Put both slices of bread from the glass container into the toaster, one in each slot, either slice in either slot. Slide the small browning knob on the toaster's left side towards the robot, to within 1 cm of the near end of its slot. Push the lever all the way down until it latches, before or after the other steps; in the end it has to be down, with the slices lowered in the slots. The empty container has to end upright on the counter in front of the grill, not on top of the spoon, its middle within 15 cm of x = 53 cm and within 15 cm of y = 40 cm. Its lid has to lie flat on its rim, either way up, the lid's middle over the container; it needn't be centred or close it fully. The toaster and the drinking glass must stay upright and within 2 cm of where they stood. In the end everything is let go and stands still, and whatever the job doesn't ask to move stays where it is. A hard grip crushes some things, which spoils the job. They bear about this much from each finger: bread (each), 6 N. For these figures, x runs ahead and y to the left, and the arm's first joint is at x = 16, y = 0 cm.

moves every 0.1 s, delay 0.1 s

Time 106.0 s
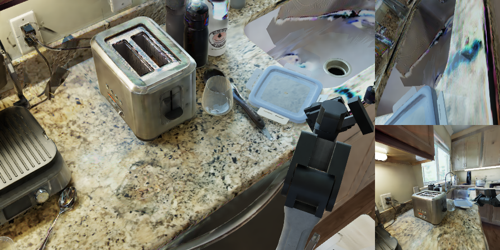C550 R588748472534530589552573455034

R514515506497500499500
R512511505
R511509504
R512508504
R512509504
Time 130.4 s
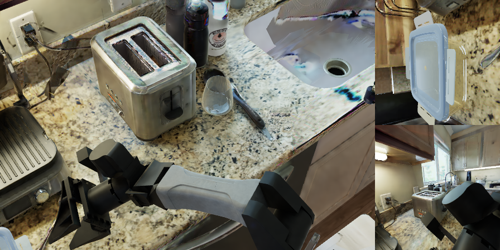C550 R437722360415547476542587524061

R499491502
R500496501
hold
hold
hold
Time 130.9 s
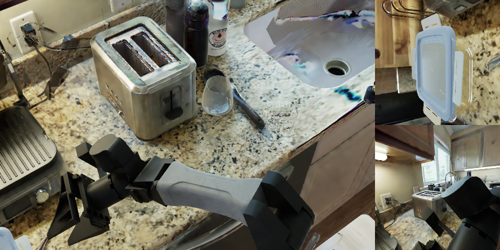C550 R437720360415546476541588524061

hold
hold
hold
hold
hold
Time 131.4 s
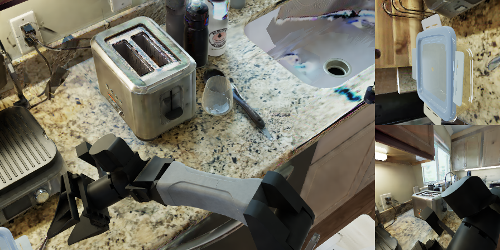C550 R437720360415546476541588524061

hold
hold
hold
hold
hold
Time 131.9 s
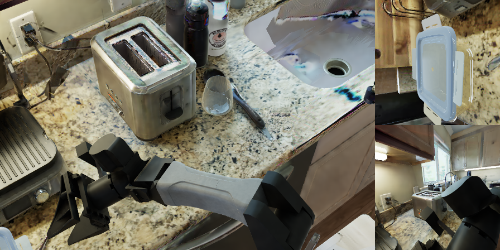C550 R437720360415546476541588524061

hold
hold
hold
